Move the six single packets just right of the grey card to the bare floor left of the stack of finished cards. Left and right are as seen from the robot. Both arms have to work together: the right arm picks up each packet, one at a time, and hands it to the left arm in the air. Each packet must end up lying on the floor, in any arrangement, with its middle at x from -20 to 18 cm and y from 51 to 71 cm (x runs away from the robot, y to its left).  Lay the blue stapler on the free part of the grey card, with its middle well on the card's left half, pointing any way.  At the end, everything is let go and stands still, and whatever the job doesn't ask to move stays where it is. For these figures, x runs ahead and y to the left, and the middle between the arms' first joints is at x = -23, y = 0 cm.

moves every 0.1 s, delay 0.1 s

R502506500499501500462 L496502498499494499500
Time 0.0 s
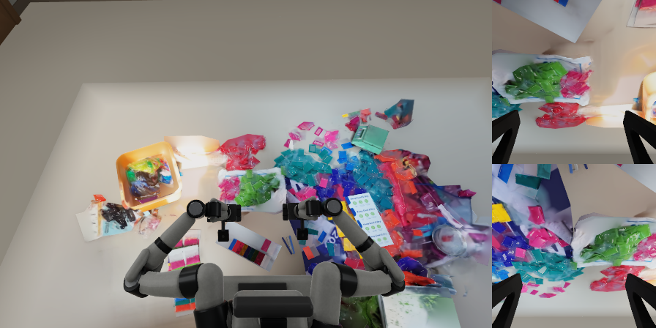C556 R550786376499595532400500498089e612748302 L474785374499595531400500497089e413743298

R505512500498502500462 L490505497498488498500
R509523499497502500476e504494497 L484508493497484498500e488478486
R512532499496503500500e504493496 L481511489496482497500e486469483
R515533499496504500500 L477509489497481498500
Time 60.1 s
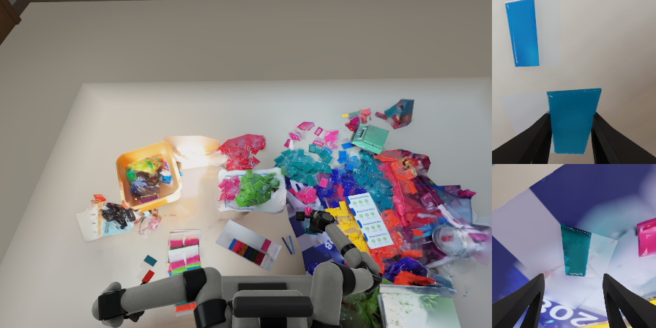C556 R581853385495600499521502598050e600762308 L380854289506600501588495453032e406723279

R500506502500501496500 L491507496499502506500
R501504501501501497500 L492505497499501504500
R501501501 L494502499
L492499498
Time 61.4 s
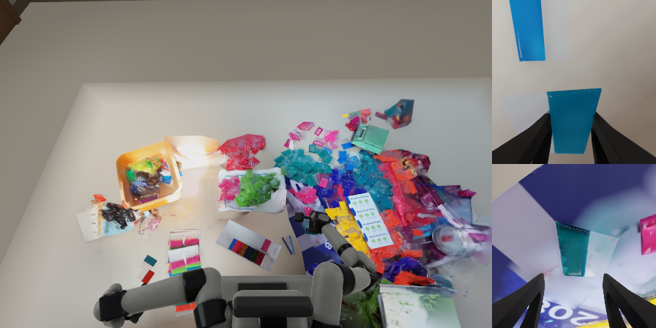C556 R581855386500600499522501598050e597763309 L377856288501600500588499452032e406727279

hold
R499512500 L501513500
R499523500 L501525500
R496526499 L505527498
R494523498 L507523495
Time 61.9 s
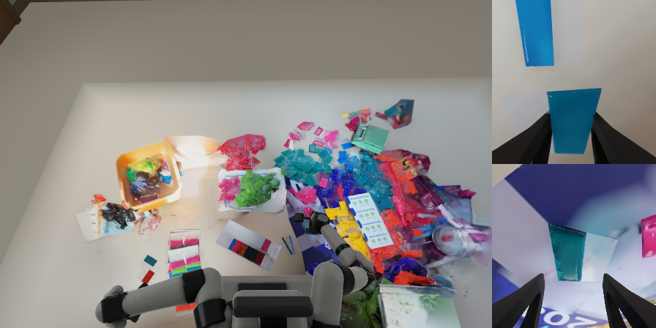C556 R582861386501600500522500597050e595765310 L376863289500600501588500452032e406731278

R495514502 L503512497
R497508502 L502505500
R498504502500500501495 L502502500500500500518
R499502501500500501495 L501501500500500500518
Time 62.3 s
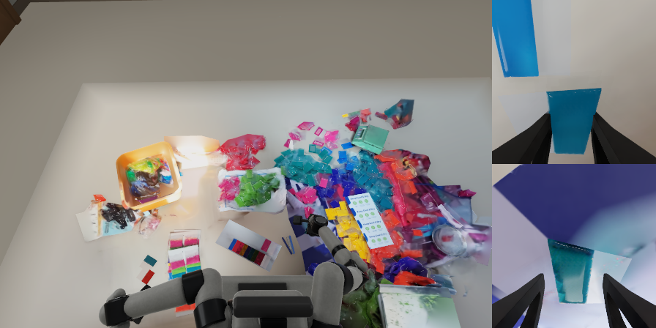C556 R581865386501600500522500597047e592767311 L377866288500600500588500452038e406735277

R499500501500500501492 L502501499500500499512
R499500501500500501492 L502501499
R499500501500500501492
R499500501500500501492
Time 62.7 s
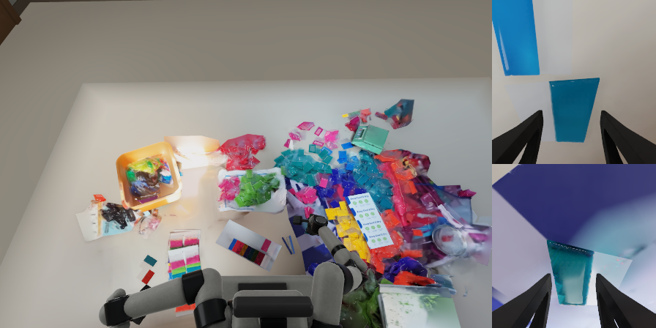C556 R581865386501600500522500597035e592767311 L377866288500600500588500452049e406735277

R499500500500500500492
R499500500500500500492
R499501500500500500495
R499500500500500500492
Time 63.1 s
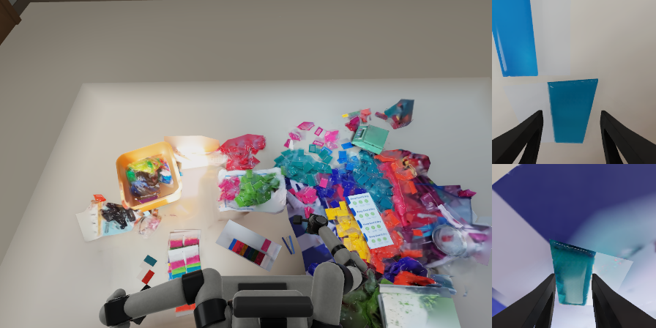C556 R581865386500600500522500597030e592767311 L377866288500600500588500452049e406735277

R500500500500500500495
R500500499500500500495
R499490499500500500506 L500488500
R500480499 L501476501
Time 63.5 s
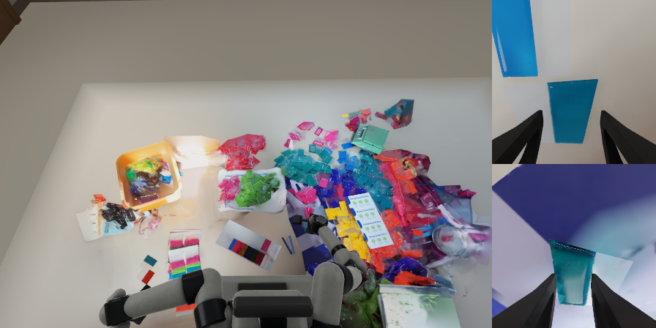C556 R579864386500600501521499598030e594766310 L377864286501600499588499452049e406730278

R492465498500499504500 L510460509499498496500
R488456495499498508500 L519451524500496492500
R477457494500497511500 L529453534499495488536
R470466491500497513500 L533459534498494487536
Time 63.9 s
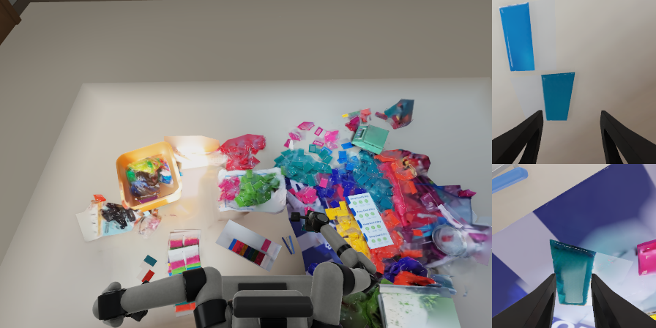C556 R572849386489599502518500598030e599762307 L383849293511599498589489456063e407720280

R470475489499497512500 L534470528498494487522
R476483488498497510500 L532476523498494489505
R478484490499498509500 L528478521498495490500
R486488494499499506500 L520484516499497493500
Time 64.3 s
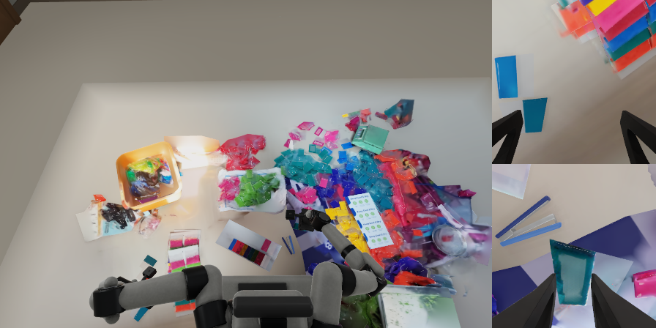C556 R560841382473596500514504599030e603760304 L396839302528596496589472464084e408710281

R484487494500498507500 L518484518499497494500
R479484493500498508500 L525482517498496491500
R474481492500497510500 L531478522499496489500
R483487495500498507500e501504495 L520483517500497493500
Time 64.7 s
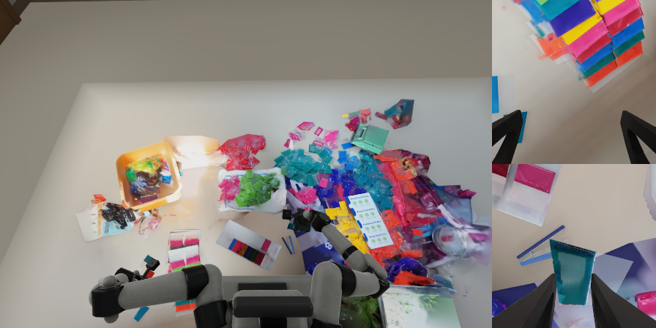C556 R551835380462593499511505599030e605760303 L403833309538592496587462468085e409707280

R486488495500498506500e501505495 L520484516499497494500
R479487491499497508500 L526481517497496491500
R472483491499496510500 L532477523498496489500
R482487494499497506500 L521484518500497493500
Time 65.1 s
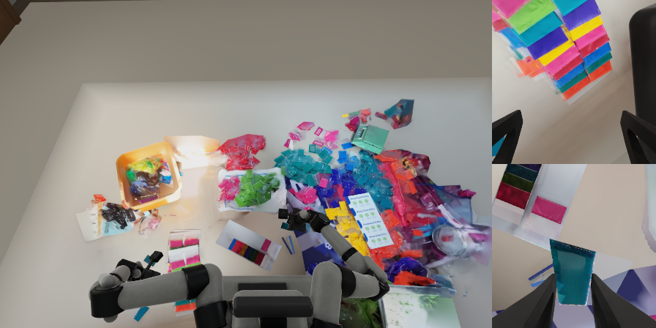C556 R543829378453588499508506600030e605762301 L410825315547588496584453474085e409705280

R481485494500497507500 L520488512499497492500
R473481492500497510500 L522487511497495489500
R470480492500497511500 L523487514498495489500
R473483493500496512500 L524486519498495488500
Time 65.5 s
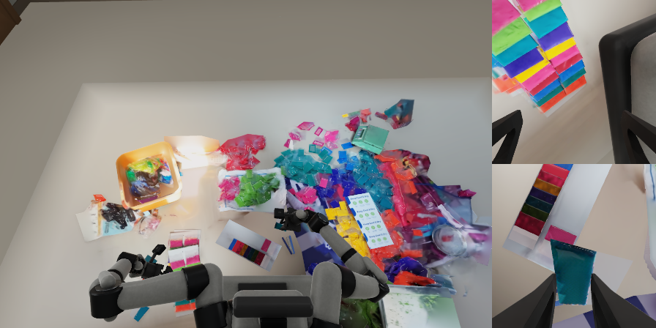C556 R534823376444583497504507600025e604763300 L417821320558581497579443479085e409705281

R471483493500495515492 L528486521497493485500
R470484493500495516495 L529488524497492484500
R500500500500500500492 L500500500500500500500
R500500500500500500492 L500500500500500500500
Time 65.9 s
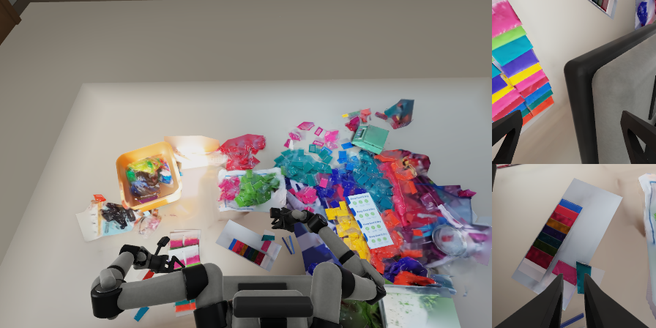C556 R525819374431573494498506600017e603766299 L425817327570571500570431484085e408708281

R499498500500499501493 L501498498
R497497499500499502495 L509496506500499497500
R499498499500500501540 L503499501
R499498500500500501540 L502498501
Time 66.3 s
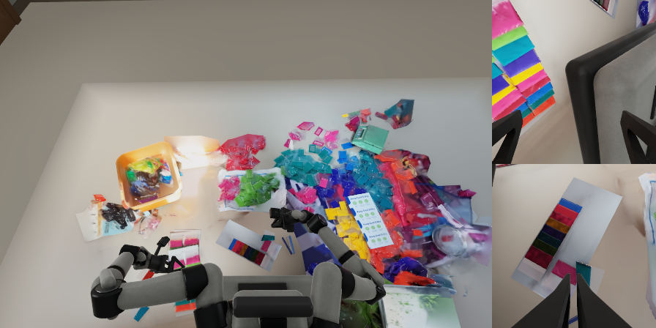C556 R526819374432573495498506600017e603766299 L425817326570572499571431485085e408708281

R500499499500500500540 L502498501
R500498499500499500538 L502498501
R500499499499500500526 L502499500
R500499500500500500511
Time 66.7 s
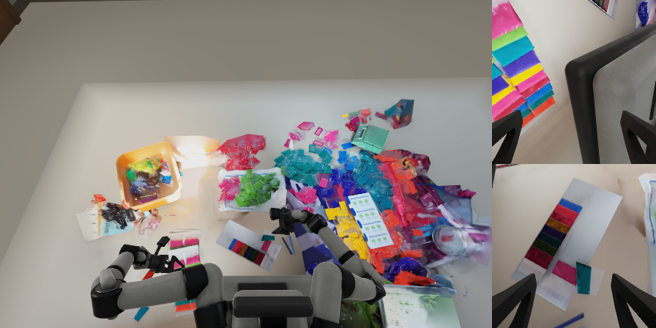C556 R526819374432573495498506600075e603766299 L425817327570571499571431486085e408708281

hold
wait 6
R499504500502495498508
R499508500504490496508
R500514501506486493500
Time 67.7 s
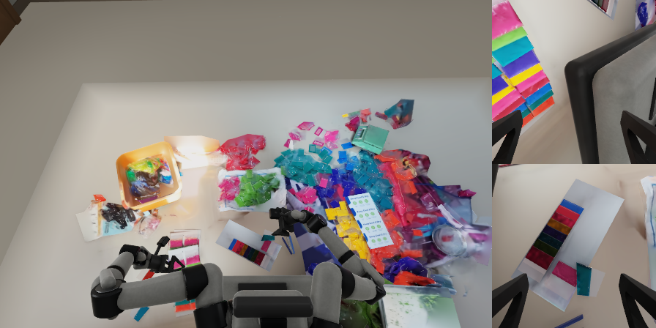C556 R525820374434574492492503600082e602766300 L425817327570571499570430486085e408708281

R499518502507484492500
R497518502507483492500
R497518502507483492500
R498517502507483492500
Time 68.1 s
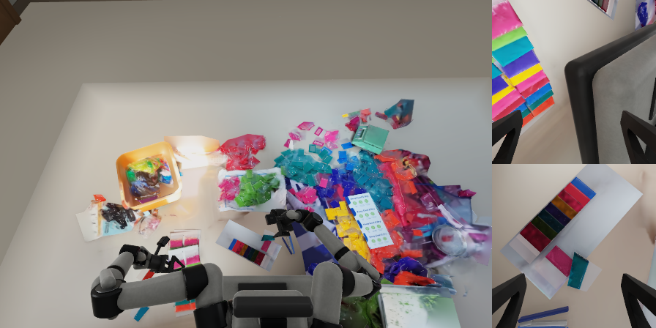C556 R525827374445583486469495595082e599765305 L425817327570571499570430486085e408708281

R498518502507483492500
R498518502507483492500
R497518502507483492500
R497518502507483492500
